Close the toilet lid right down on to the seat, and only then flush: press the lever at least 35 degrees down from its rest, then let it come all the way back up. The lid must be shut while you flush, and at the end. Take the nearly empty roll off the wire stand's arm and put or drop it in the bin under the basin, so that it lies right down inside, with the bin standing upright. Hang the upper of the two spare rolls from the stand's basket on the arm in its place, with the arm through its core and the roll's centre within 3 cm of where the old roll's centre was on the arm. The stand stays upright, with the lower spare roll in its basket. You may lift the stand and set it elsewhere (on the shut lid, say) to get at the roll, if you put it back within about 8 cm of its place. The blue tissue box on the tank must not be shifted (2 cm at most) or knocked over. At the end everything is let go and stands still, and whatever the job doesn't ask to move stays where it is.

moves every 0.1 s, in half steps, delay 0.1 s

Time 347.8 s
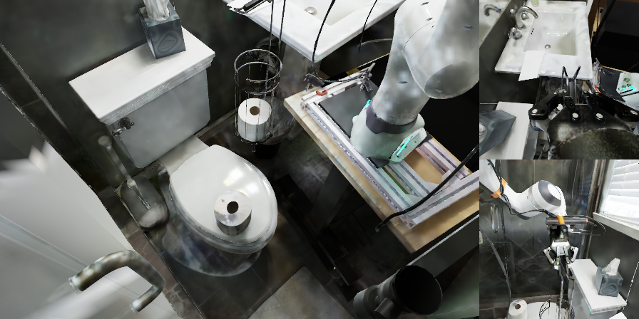C558 R522619453546576546571500429026e597521389

R503464522
R500464523
R500462523
R502466521
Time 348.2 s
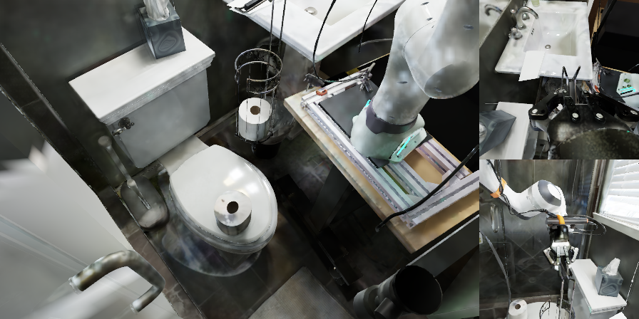C558 R523618454545576546572500430026e598521389

R501472516
R500482507
R499492502
hold
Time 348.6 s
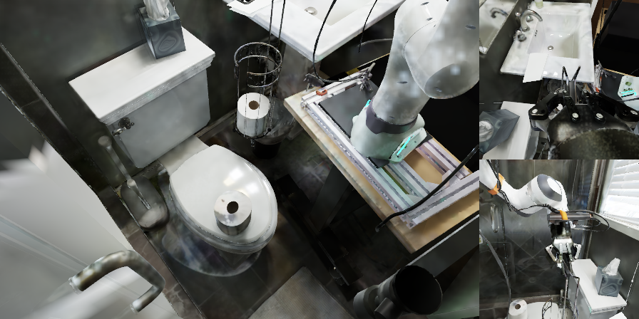C558 R523615457543577547573501432026e601521389

hold
hold
hold
R495502496
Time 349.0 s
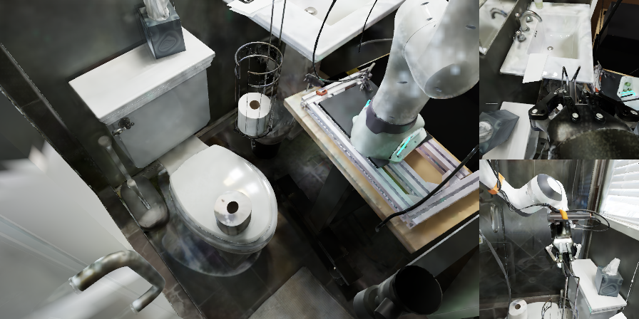C558 R523615457544577547573501431026e601521389

R494502498
R495500496
R495500496
R498500496
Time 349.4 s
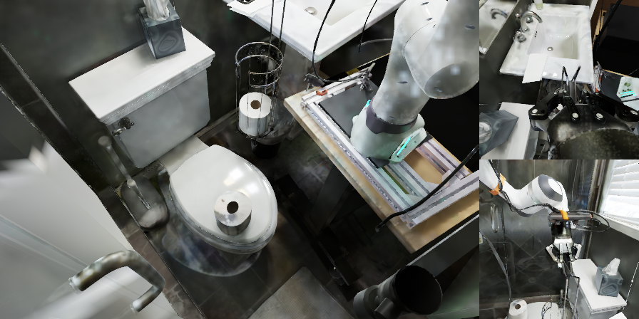C558 R523615457544576547573500431026e600521389

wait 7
R501514498
R502526497
R503548500502502504490
R503570500
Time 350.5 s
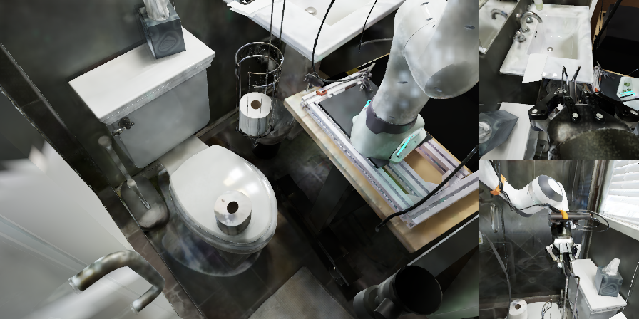C558 R523616456545576547572500431026e598521389

R502588501502500507490
R501596506502498507490
R501598508502498507490
R502596511504498505490
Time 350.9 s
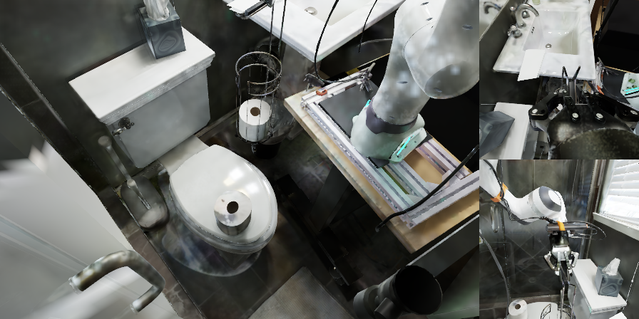C558 R523625455545576547571501430026e595521390

R502594514504498505490
R502592517505496504490
R502592517503496502490
R505592516
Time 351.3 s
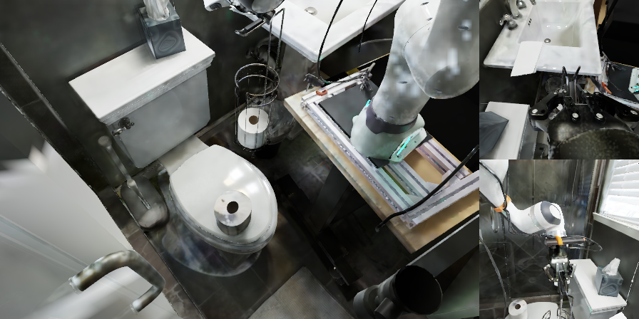C558 R523638455545576547571501430026e588522390

R508594513
R512596511
R521600506
R528602499
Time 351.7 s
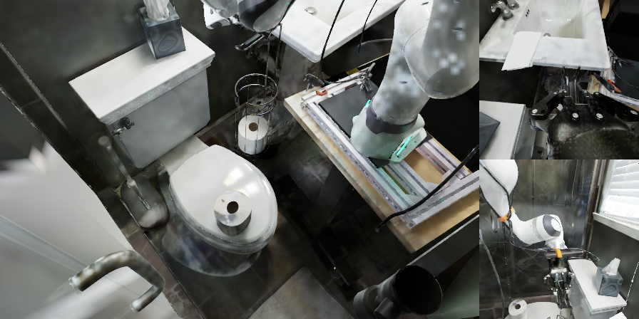C558 R522652455545576548572501430026e579524390

R538604493
R543604489
R538576493
R534578495
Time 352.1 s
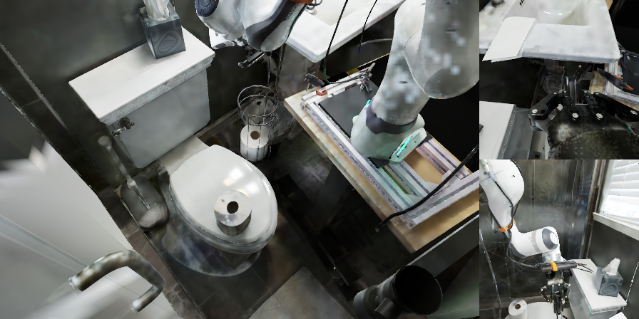C558 R525665452545575548572502431026e571527391

R532582497
R528570499500500507490
R526582499
R526590502
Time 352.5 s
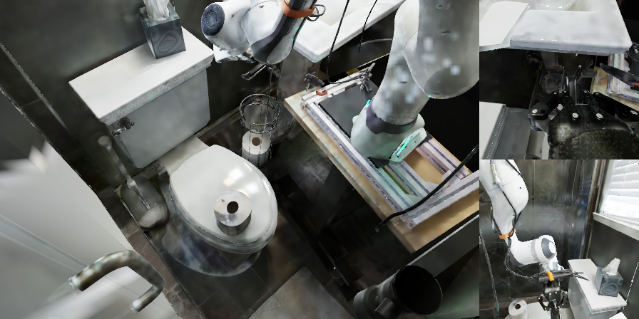C558 R527675451544575549572502431026e563531391

R525578504
R524586505
R520592507
R518578509
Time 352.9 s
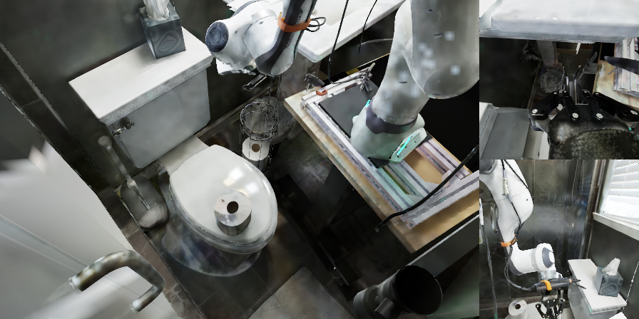C558 R528685450543576549573503431026e556535391

R521586506
R524590501499502502490
R526574499
R530580493497502500490
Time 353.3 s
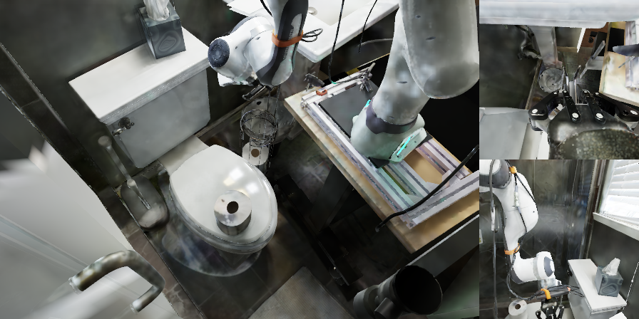C558 R528698450543576549573503431026e546543391

R534584488
R533566490
R534572488496502499490
R537576488
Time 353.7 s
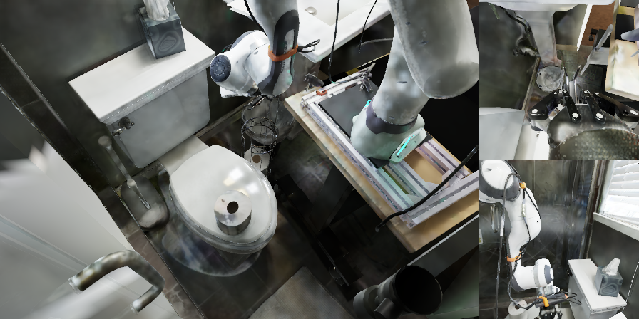C558 R529708449544575549573502432026e539551391

R534558491
R535562494
R532560497
R531548498
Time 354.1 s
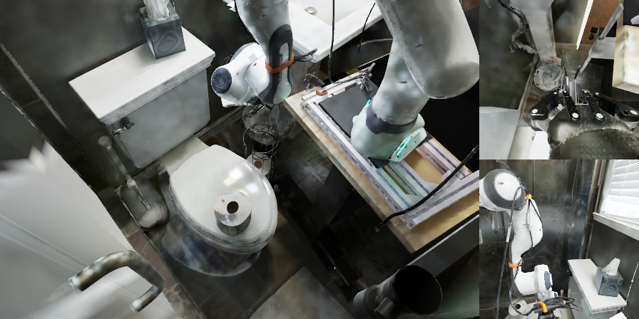C558 R530715448544575549573501432026e534557391

R531546498494504501490
R531540498
R533536500494504501490
R534532498494504501490
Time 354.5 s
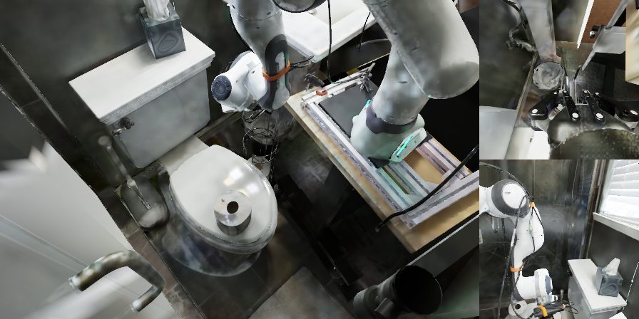C558 R529722448544575549574500432026e530563391

R535528496496504502490
R535526496496506502490
R535524496496506502490
R537522498496506502490
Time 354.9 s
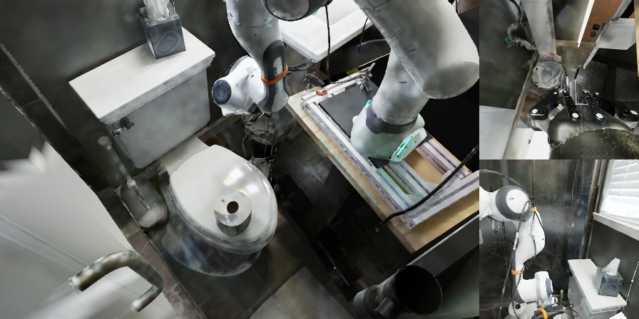C558 R529726448544575549574500433026e528567392

R538518496494506501490
R538512496494506501490
R538508496494506501490
R539504494496506502490
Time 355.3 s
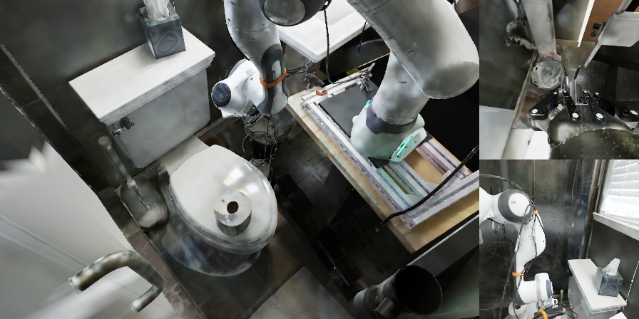C558 R529728448544575549574500433026e527569392

R539502494496504502490
R539502494496504502490
R539502494496504502490
R538502493494506501490
R532502491494504501490
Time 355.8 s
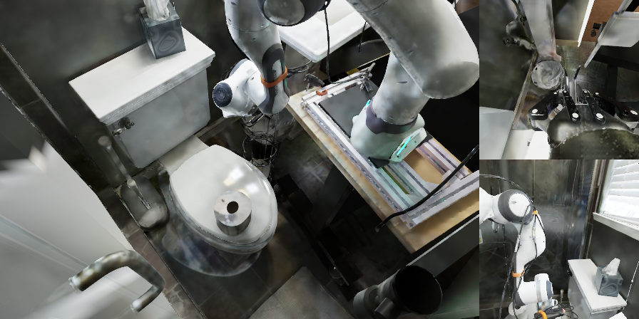C558 R531728449545575548573501432026e527569393

R523500490
R514500488
R508502489
R502502494
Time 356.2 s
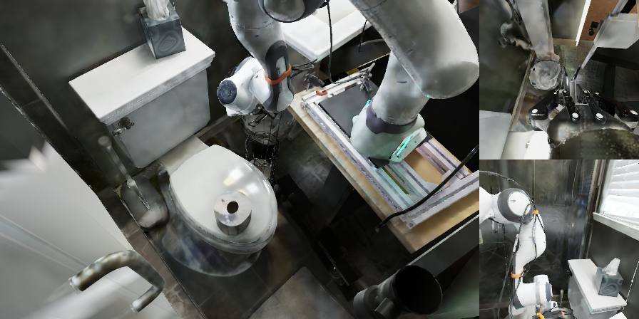C558 R534728448545576546572500431026e528568393

hold
hold
hold
hold
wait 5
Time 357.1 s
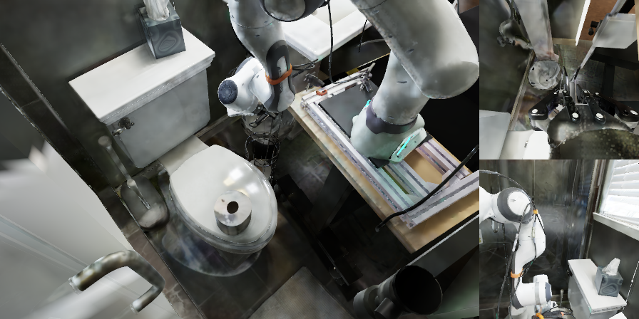C558 R534728447545577546572499431026e528568393

R499502502501500498540
R499502502501500498540
R500502500501502498540
R500502503503502500540
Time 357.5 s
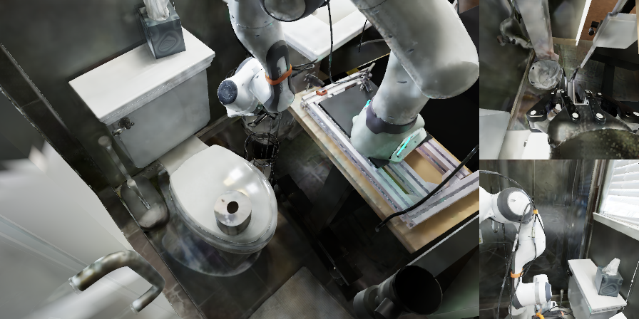C558 R534728447544577546573499432039e528568393

R500502503503502500533
R500502503503502500524
R500500503503502500515
R500502503503502500506
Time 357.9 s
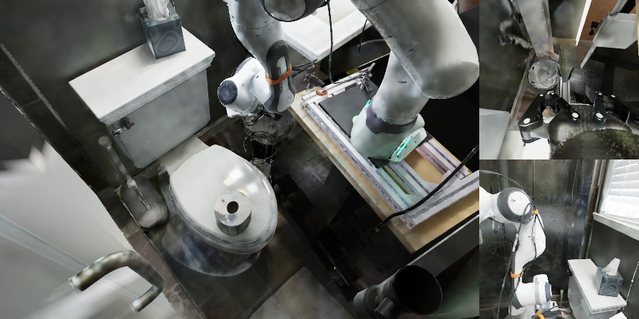C558 R534728447545577546573499432077e528568393

hold
hold
hold
hold
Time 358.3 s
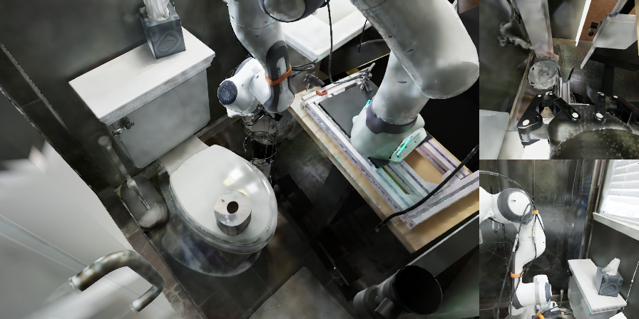C558 R534729447545576546573499431077e528568393

hold
hold
hold
hold
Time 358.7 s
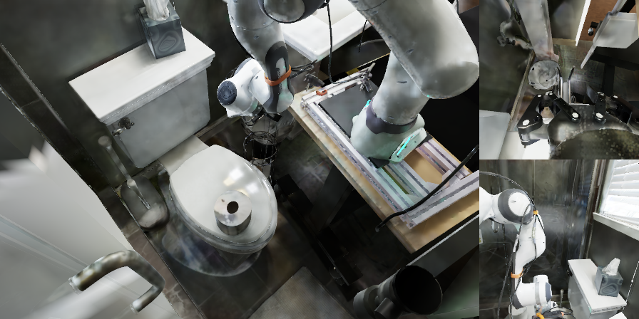C558 R534729447545576547572499431077e528568393

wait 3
R486482485
R472466471
R456452452
R445440439497496500500
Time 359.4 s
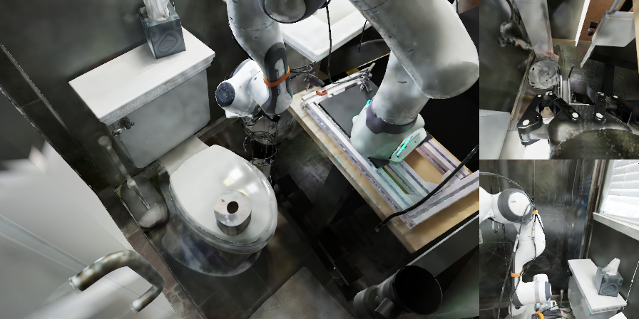C558 R531728445546576547572500430077e528567392

R443432433496494502500
R461442451496494499500
R469458447493488500500
R475472436491484498500
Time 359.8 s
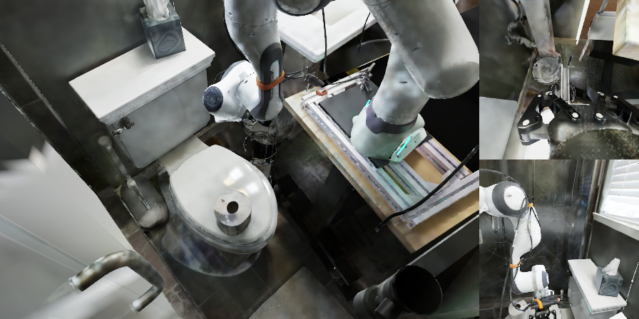C558 R522721436543576548573501432077e530562388

R475482424488480499500
R484482438491482498500
R482486437491480498500
R480490433491478498500
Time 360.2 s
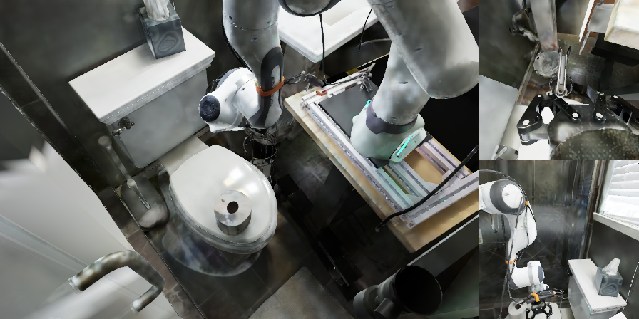C558 R517722425539578549579500438077e531561383

R475494424488474499500
R480492440491478498500
R475494439490476500500
R469496437490476500500
